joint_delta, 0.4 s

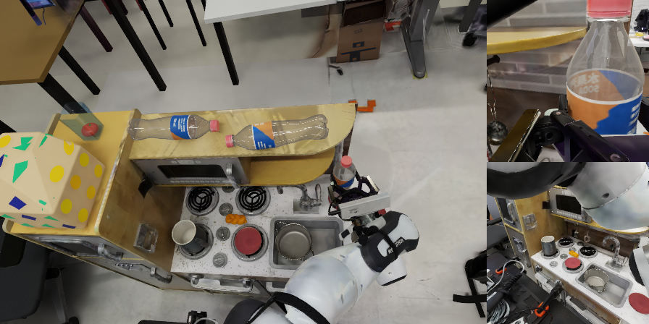R joints -25 75 -9 -67 127 116 36, 802 -277 179, 94 33 -10, 33 -95 -2, 65. Camera 308 -202 1141, 47 22 -85, 11 -97 -19

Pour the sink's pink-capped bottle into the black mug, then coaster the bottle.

R498507505507511514487460
